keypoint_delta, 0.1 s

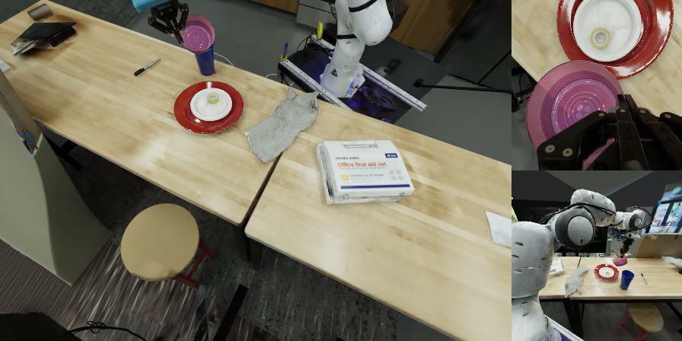R -241 497 751, 19 98 -1, -94 18 -30, 4. Camera 724, 0 88 48, 100 -1 0

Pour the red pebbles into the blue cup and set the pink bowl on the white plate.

R500516476509494466518493469
